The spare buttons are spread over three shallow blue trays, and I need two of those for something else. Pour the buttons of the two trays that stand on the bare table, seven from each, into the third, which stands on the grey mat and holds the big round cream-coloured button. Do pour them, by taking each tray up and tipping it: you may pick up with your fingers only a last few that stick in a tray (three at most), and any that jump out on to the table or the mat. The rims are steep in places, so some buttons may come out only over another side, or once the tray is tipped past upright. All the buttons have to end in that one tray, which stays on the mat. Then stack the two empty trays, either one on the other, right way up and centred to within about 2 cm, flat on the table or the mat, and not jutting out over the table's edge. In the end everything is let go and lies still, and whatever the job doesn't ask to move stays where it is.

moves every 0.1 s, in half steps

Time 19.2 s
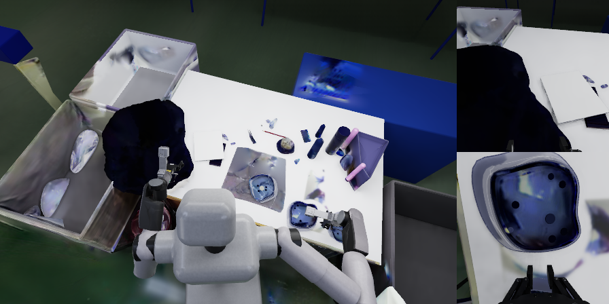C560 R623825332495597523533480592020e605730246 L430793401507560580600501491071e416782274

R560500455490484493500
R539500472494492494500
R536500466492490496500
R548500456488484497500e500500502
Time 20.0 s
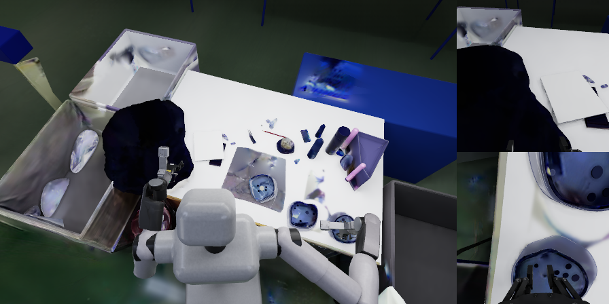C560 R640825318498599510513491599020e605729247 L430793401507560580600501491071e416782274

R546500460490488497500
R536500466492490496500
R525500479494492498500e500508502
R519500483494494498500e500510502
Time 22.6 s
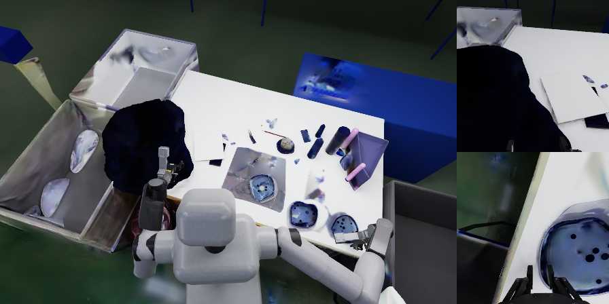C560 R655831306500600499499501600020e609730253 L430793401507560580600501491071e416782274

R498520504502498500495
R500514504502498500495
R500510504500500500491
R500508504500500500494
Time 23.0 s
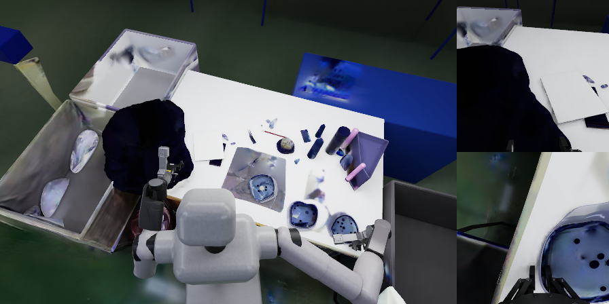C560 R655834306499600500499500600012e609731253 L430793401507560580600501491071e416782274

R500506506502500498494
R500504504
R498504502
R500504504
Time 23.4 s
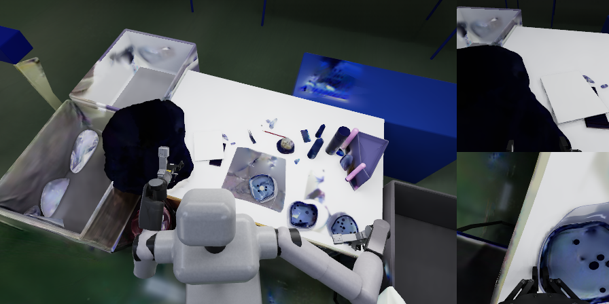C560 R655835306500600500499500600005e609732254 L430793401507560580600501491071e416782274

R500502502500500500494
R500502502500500500495
hold
hold
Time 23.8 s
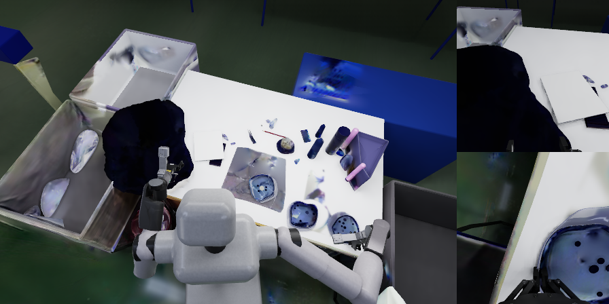C560 R655835307500600500499500600003e609732254 L430793401507560580600501491071e416782274

R498492500
R496482502
R482468507
R471460511
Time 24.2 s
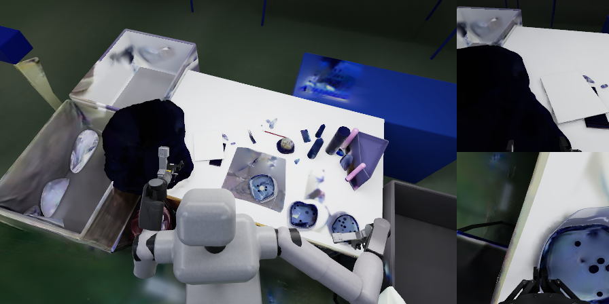C560 R653831307500600500499500600003e608731252 L430793401507560580600501491071e416782274

R480474509
R494490504
hold
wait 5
R492496504500502506498
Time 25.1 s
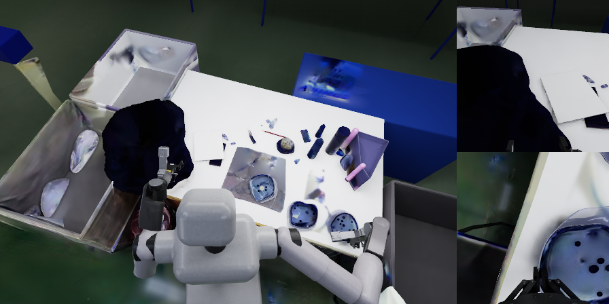C560 R651828308499600500499500600003e607730250 L430793401507560580600501491071e416782274

R486494507499502510498
R469492520499504512498
R448490533499508512498
R444490537501508510498
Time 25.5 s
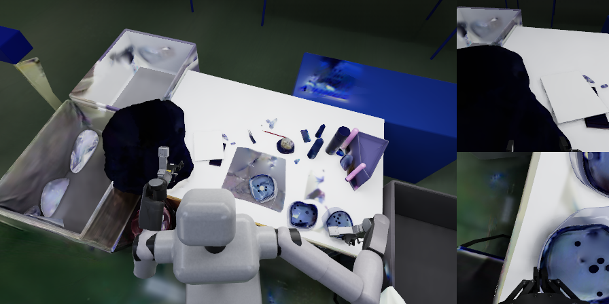C560 R643827312491600499504501600003e608729252 L430793401507560580600501491071e416782274

R442492537501508510498e508486508
R438492537501512510498e508482508
R436492533499510510498
R457496520500506506498
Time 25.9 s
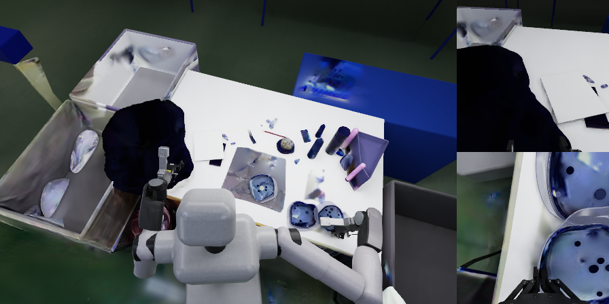C560 R631825318484599501513501599003e609727253 L430793401507560580600501491071e416782274

R457498524500506506498
R445496531500512506498
R434494539502512508498
R455496526502506506498e506490508
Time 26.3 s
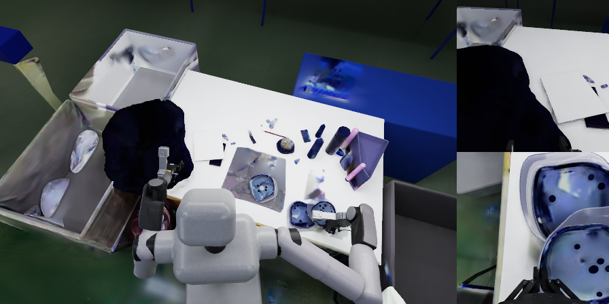C560 R621824324480598503520501598003e609728253 L430793401507560580600501491071e416782274

R455500524502506504498e506490510
R447500529500508502498
R432498535500508504498
R455498526
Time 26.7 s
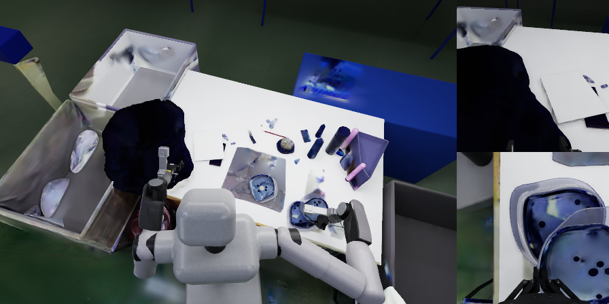C560 R611824329478597504527502596003e610727255 L430793401507560580600501491071e416782274

R455498528502504504498
R444498533502508504498
R430496540502508504498
R453498526
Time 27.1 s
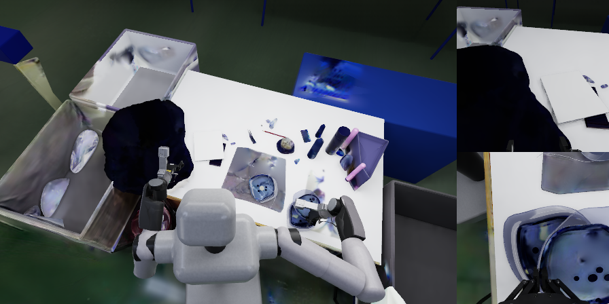C560 R600824335476597506532502595003e611728257 L430793401507560580600501491071e416782274

R455498526502504502498
R444498533502508502498
R430496538502506504498e514496531
R455496526e511494523
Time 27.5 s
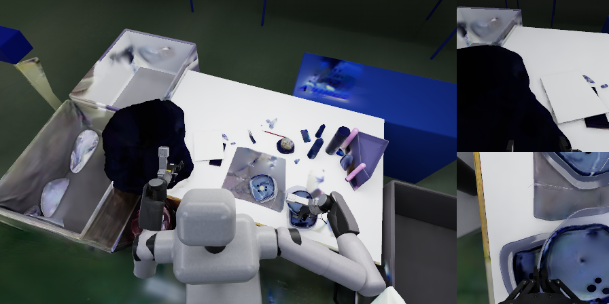C560 R590823340475596508537502593003e613728261 L430793401507560580600501491071e416782274

R457498522502504502498
R443498529502510502498
R428496534502508504498
R453496524
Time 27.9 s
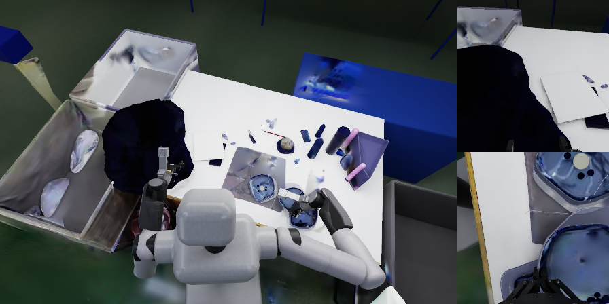C560 R579823345474596510543503590003e614729266 L430793401507560580600501491071e416782274

R455498524502502502498
R443498529502508502498
R430496534504508504498
R453496524
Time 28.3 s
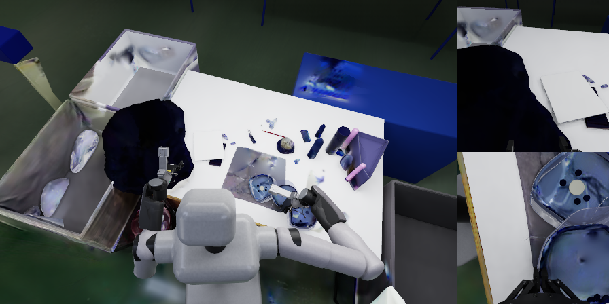C560 R568823349472595512548503588003e616730273 L430793401507560580600501491071e416782274

R455496524502502502498
R443498529502508502498
R432496533504508502498
R453494526
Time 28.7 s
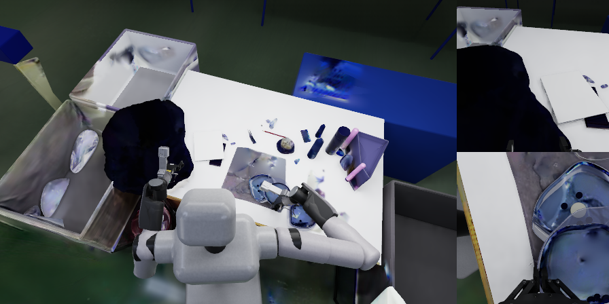C560 R558824353472595514553503585003e616733280 L430793401507560580600501491071e416782274

R451492530504504502498
R442496533504508502498
R424494536506508506498
R447492531506504506498
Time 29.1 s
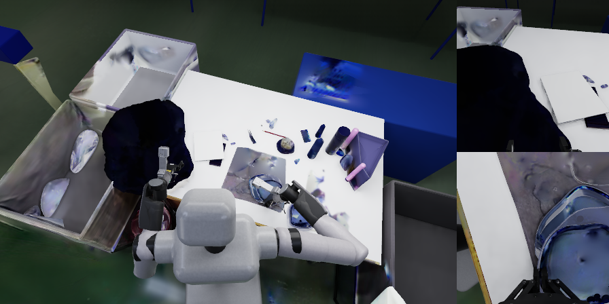C560 R547824358471594517557503582003e612744284 L430793401507560580600501491071e416782274

R447492529504506504498
R443496531504510502498
R424492534504510506498e459566530
R447492525504506504498e475536525
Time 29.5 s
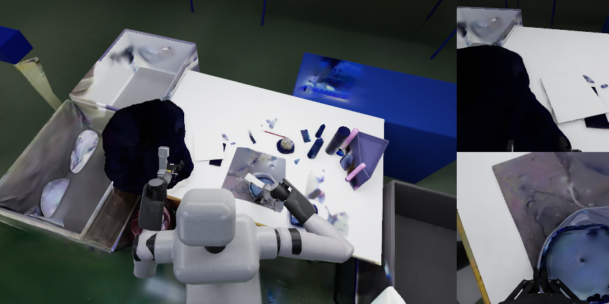C560 R536823362471594520562503578003e606755288 L430793401507560580600501491071e416782274

R449492527504506504498
R443496531504512504498
R426496536506514506498
R457496526504508502498
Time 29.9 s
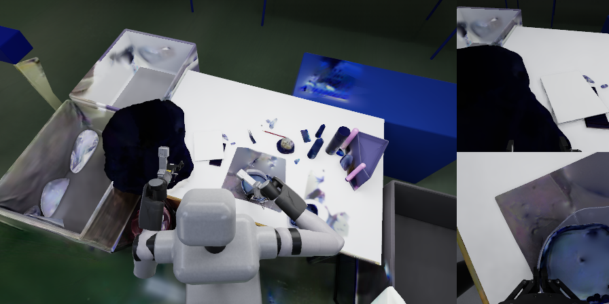C560 R525823367469592524568504573003e601761295 L430793401507560580600501491071e416782274

R459492530506510504498
R450492539510518507498
R443494531508514510498
R453490524511516517498e480520495
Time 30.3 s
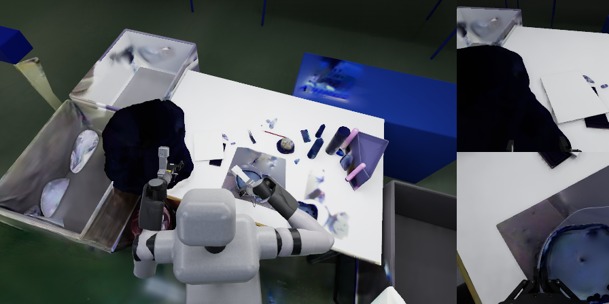C560 R515821374467588533575504566003e596766297 L430793401507560580600501491071e416782274

R465486528515520523498e499504482
R485480517509518528498
R500476508502514534498
R516470509496510534498e543458476
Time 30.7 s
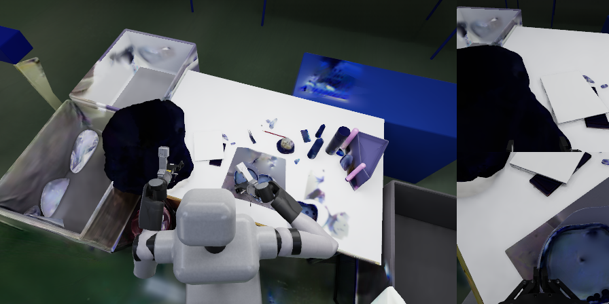C560 R511815377451577541580520557003e598764292 L430793401507560580600501491071e416782274

R522470507492506532498e543454482
R531470512490504533498
R533470510488504533498
R539472514484504531498
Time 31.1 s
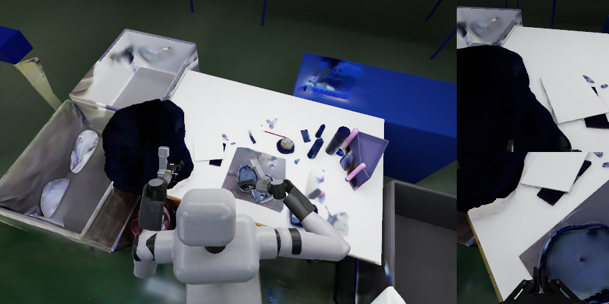C560 R514808378433565536572545553003e605756289 L430793401507560580600501491071e416782274

R537472514482502531498
R541472520483504529498
R543472522484506531498
R545476518494512532498
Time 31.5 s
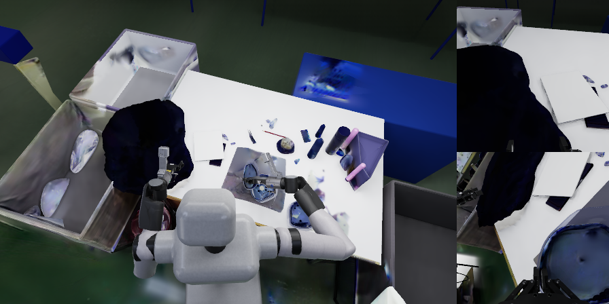C560 R521801381419551531559567545003e608753288 L430793401507560580600501491071e416782274

R545482512503518530498
R544490494509514530498
R545494486512510531498
R549500482512508531498e490510460
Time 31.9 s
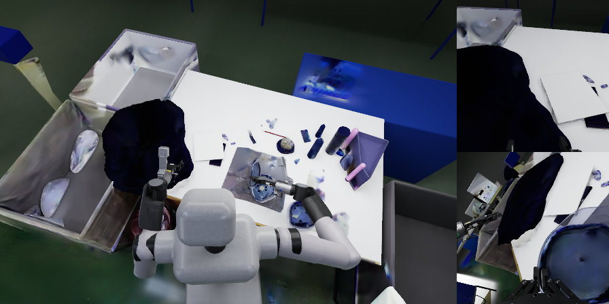C560 R528796380413527541545576547003e609751281 L430793401507560580600501491071e416782274

R549500480514504531498e484520467
R549502480514504533498
R547504484513502529498
R530508491507502518498
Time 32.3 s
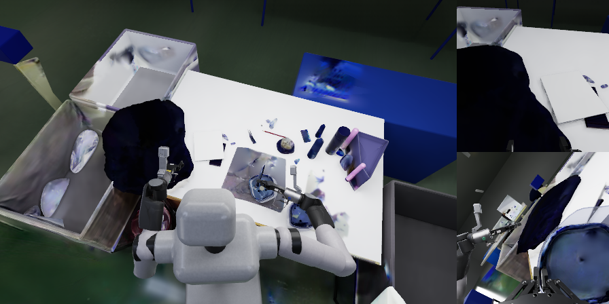C560 R537795376410503543529579554003e605755277 L430793401507560580600501491071e416782274

R522506495507502516498
R522500493509500518498
R524506493507502516498
R520502497507502512498
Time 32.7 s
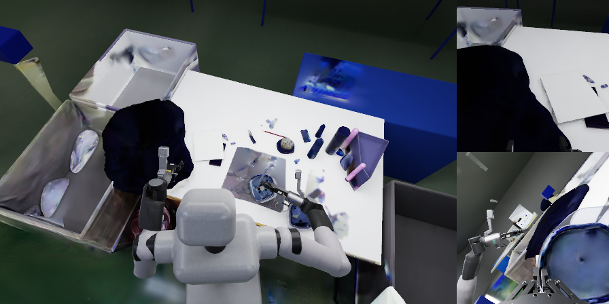C560 R541795374410490543519579558003e602759277 L430793401507560580600501491071e416782274

R512502499504502508498
R510502499504500508498
R512502495506500510498
R514506497506500510498
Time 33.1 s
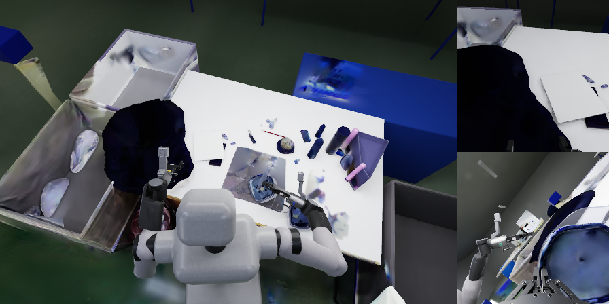C560 R544795373411483543514578561003e601761278 L430793401507560580600501491071e416782274

R512506497504500510498
R506502502e501500510
R502502502e506494506
hold
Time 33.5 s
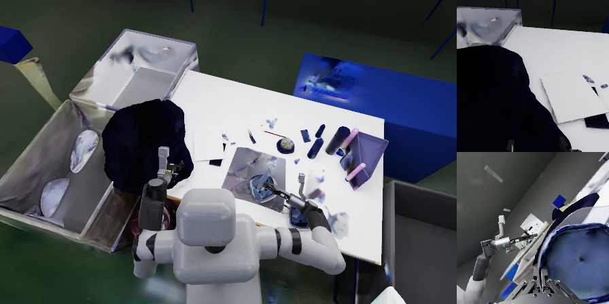C560 R545796372412479542511578562003e600762280 L430793401507560580600501491071e416782274

hold
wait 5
R496496500503502490498
R490492499505502482498
R486496493509502472498
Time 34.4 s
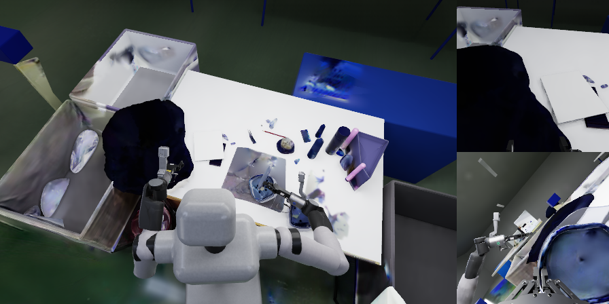C560 R544795373411486544520574564003e602759278 L430793401507560580600501491071e416782274

R483504489510502463498
R485508487510498461498
R485512487510496461498
R495518484510498461498
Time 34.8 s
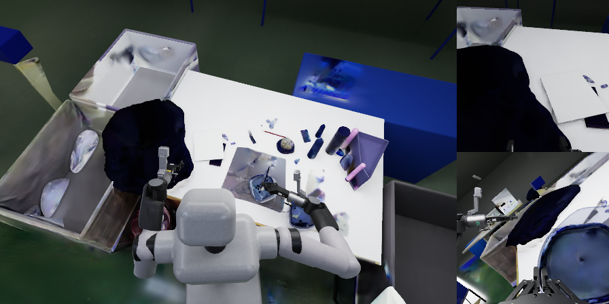C560 R542797372411508544539561569003e608750275 L430793401507560580600501491071e416782274

R503518480510496461498
R517524473508494462498
R525524471508492462498
R538530462508492462498
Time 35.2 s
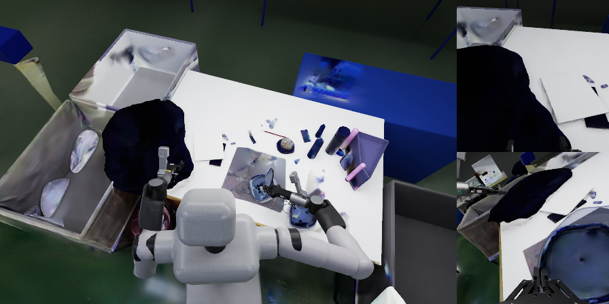C560 R546802368414529543551542575003e613739274 L430793401507560580600501491071e416782274

R546530458508490462498
R554534453504490466498
R558530455504490470498
R548524464503492476498
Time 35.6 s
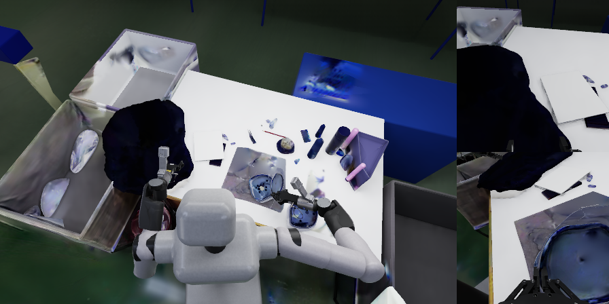C560 R557807361420546539554526580003e615730270 L430793401507560580600501491071e416782274

R548520466503492478498
R554520461503492478498
R562522459503492476498
R564522461503492476498
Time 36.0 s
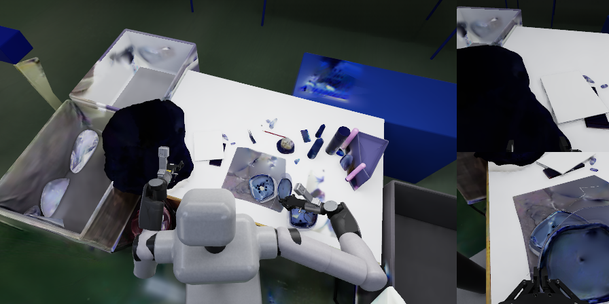C560 R567811354426558535551514585003e614728265 L430793401507560580600501491071e416782274

R566518463503492478498
R566518463503492478498
R543514476501496484498e487510473
R543512476501494486498e487514475
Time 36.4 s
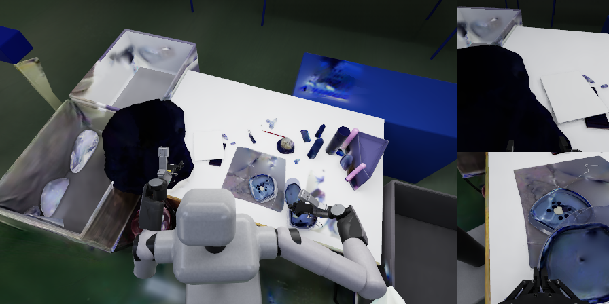C560 R578814347433567531547506588003e612727259 L430793401507560580600501491071e416782274

R555512473503490482498
R569514471505490478498
R545510476501494486498
R545512474499494486498
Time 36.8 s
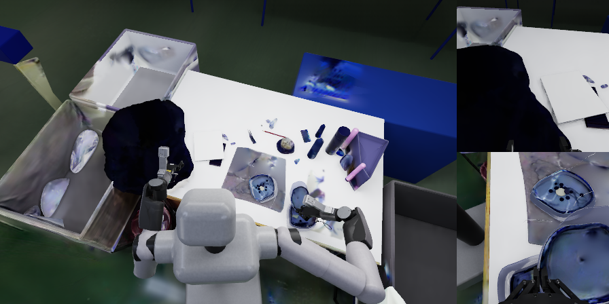C560 R588817343439574529542499591003e611728256 L430793401507560580600501491071e416782274

R557514469501490480498e491506482
R568516463501490478498e489508481
R545508480501494486498
R547508480501492486498
